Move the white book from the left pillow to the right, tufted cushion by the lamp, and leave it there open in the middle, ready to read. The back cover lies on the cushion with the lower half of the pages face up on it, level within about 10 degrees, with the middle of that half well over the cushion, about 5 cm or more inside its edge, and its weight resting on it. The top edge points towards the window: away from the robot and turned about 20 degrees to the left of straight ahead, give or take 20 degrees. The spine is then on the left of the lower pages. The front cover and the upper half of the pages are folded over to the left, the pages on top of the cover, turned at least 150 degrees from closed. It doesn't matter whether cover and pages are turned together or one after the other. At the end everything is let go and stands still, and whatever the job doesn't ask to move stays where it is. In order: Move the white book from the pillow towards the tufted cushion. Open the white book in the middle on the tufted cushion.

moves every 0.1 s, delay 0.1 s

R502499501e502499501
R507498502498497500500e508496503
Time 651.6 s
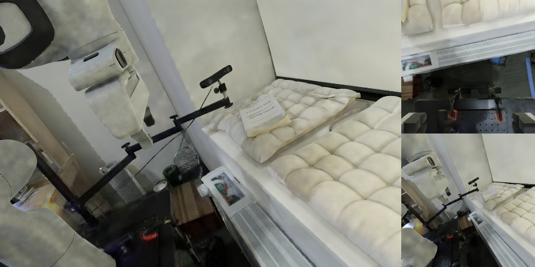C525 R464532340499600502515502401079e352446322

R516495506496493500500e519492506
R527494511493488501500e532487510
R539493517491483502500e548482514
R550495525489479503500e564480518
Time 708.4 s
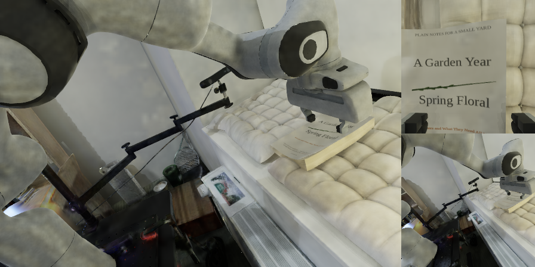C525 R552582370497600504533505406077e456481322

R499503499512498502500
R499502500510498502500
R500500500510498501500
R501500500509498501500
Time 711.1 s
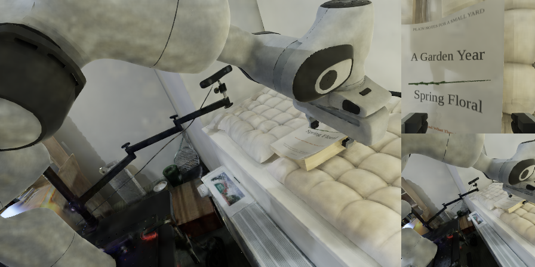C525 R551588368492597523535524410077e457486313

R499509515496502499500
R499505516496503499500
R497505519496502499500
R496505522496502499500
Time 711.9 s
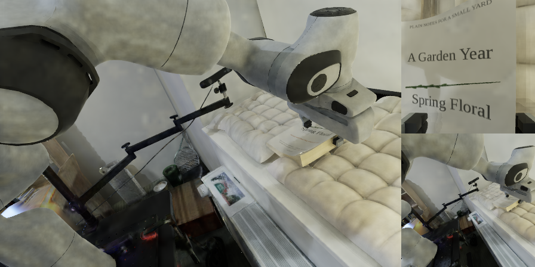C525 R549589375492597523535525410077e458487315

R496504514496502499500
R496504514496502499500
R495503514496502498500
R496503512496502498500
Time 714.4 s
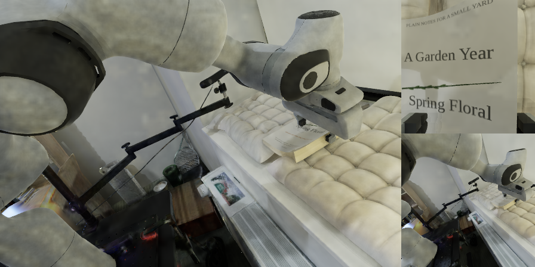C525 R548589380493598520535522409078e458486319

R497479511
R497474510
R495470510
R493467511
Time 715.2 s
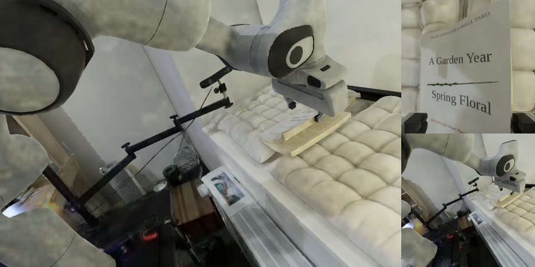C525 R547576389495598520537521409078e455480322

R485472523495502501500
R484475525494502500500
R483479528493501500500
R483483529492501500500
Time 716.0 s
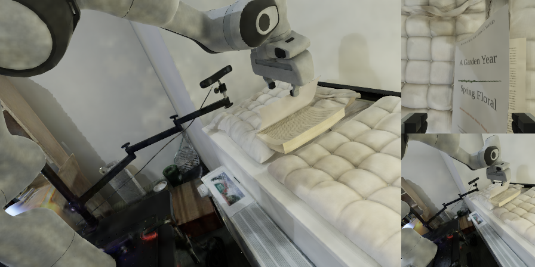C525 R540563406500600510537509408078e450472332

R484507528491501501500
R485510525492502501500
R487508519494502502500
R490505512495502503500
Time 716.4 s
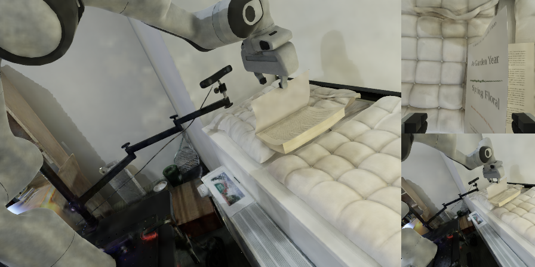C525 R537559414504600504537502407078e449471338

R493503503495502503500
R496502496494502503500
R501503484491502501500
R506503474488502500500
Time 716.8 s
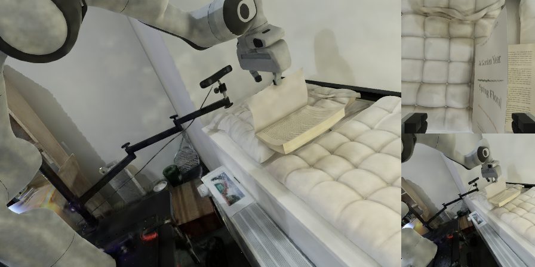C525 R535558417503600502538501407078e448471340

R509504468486502498500
R511504466485502497500
R509501474488502497500
R507504481491502498500
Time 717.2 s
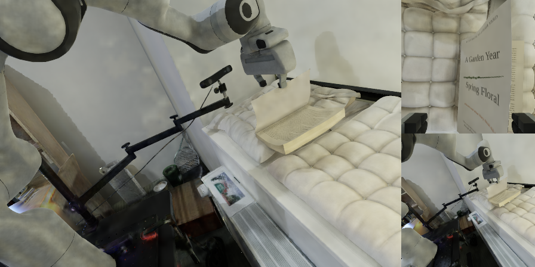C525 R537561409505600492537490408078e448471341

R505505487494502499500
R504507489495502499500
R504509491495502499500
R504510492496502499500
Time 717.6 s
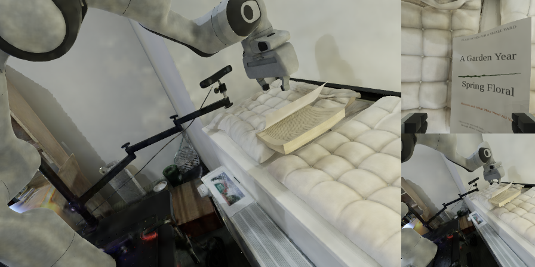C525 R537563408505599489537487408078e448471341

R505510494497501499500
R506511495
R507511495
R507510496
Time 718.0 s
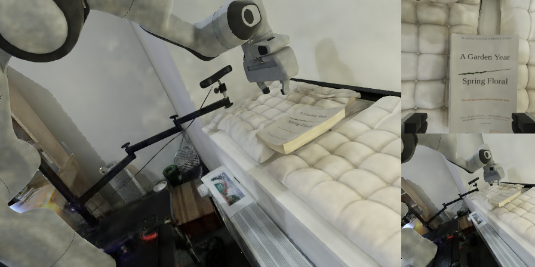C525 R537566407505599487537486408078e449472342

R507507496
R507505496
R507503497
R507502497
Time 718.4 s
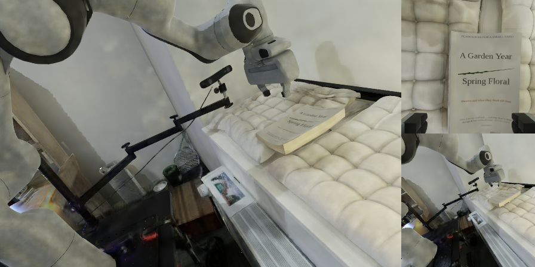C525 R537567407505599487537486408078e449473342

R507502497
R507502496
R507502497
R506501498
R504501500
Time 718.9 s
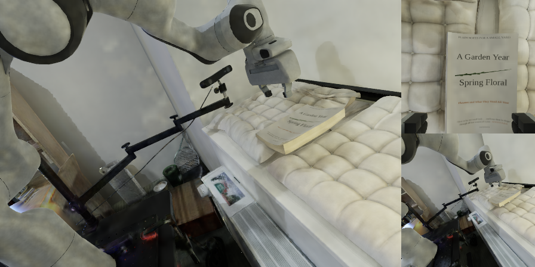C525 R538568406506599486536485408078e449473342

R503500502
R502499502
R501499501
hold
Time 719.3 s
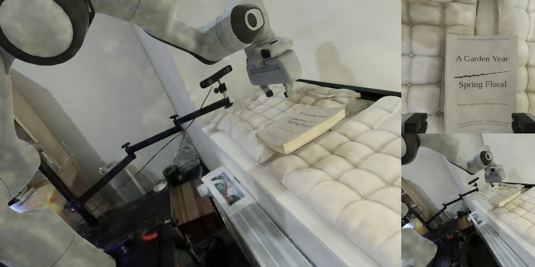C525 R539568406507599486536485408078e450473342

hold
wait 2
R501514502492501498500
R502528505485501495500
R502539508480501493500
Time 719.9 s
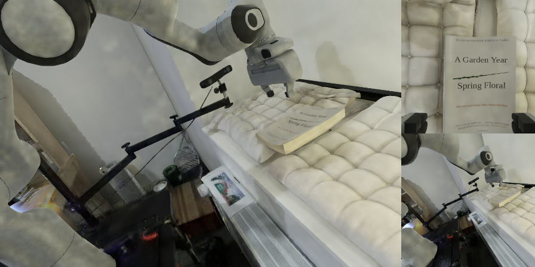C525 R539570406509598481535479409078e450475345

R501545512479501493500
R502540509485501495500
R504533504490502497500
R506526498495502499500
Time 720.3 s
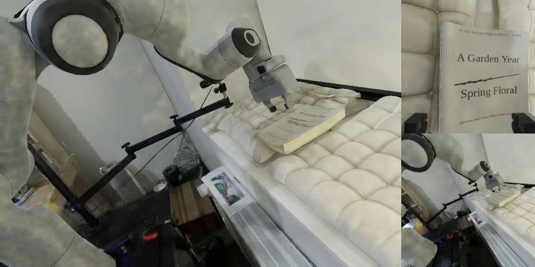C525 R538583410515592464533461414078e452483353

R507521494
R507515492
R506510491
R506505490
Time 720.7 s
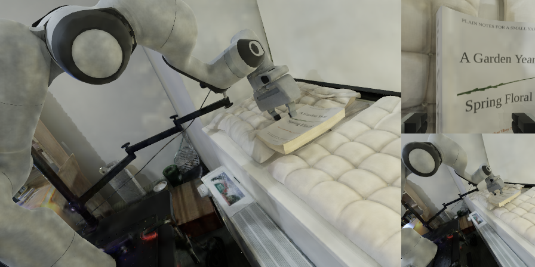C525 R540589407514591462532459415078e454487355

R506502488
R506500486
R506500485
R507500482
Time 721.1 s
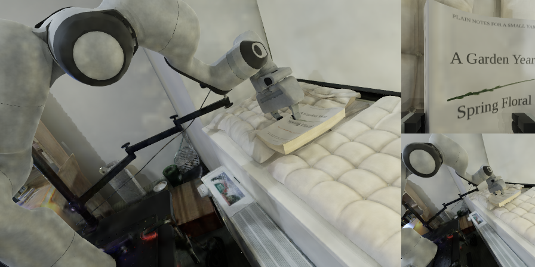C525 R541590405515591461531458415078e454488355

R508500479
R508500476
R508500474
R507500475
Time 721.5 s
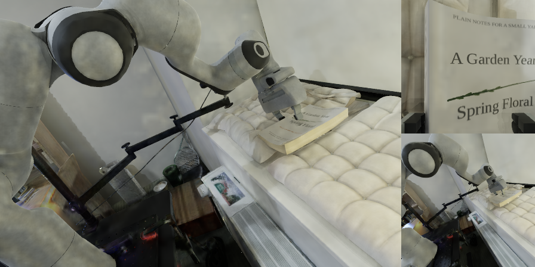C525 R542590404515591462530459414078e455488354

R506501475
R505502474
R504502477
R503503476500497501500
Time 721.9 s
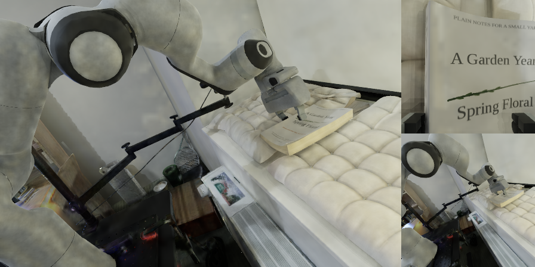C525 R544590401515591462529459413078e455488353

R503504476500497501500
R502503478500497501500
R501503479499497502500
R500502480499497502500
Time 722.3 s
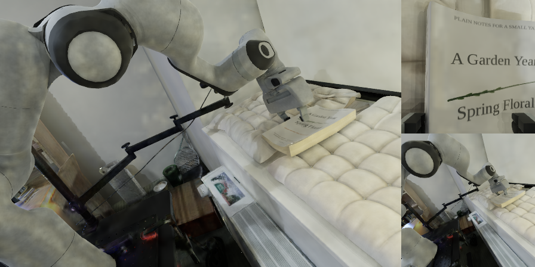C525 R545590400515592463529460413078e455488352

R499502481499497502500
R499502482499497502500
R499502482499497502500
R499502482499497502500
R499502482499497502500
R499501481499497502500
R500501480499497502500
R500500479499497502500
R500500478499497502500
R500500479499497502500
